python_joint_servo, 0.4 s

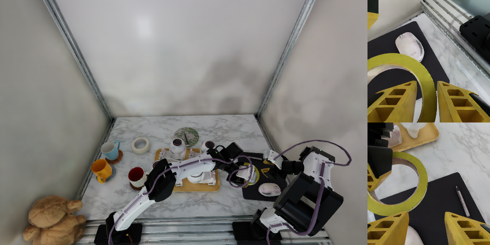R joints -45 81 61 -75 -43 -113, 232 -379 160, 45 51 -73, 85 -49 18, 41. L joints -63 143 126 -34 37 49, 179 -293 114, -32 -72 -61, -85 51 -16, 22. Camera -116 -2 841, 69 1 -72, -1 -100 -2
right.servo_j([-0.792, 1.409, 1.062, -1.303, -0.750, -1.971])
right.gripper.move(0.041)
left.servo_j([-1.099, 2.493, 2.205, -0.589, 0.647, 0.847])
left.gripper.move(0.022)

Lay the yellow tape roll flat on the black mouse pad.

right.servo_j([-0.768, 1.427, 1.073, -1.379, -0.781, -1.972])
right.gripper.move(0.040)
left.servo_j([-1.110, 2.534, 2.277, -0.649, 0.691, 0.864])
left.gripper.move(0.000)
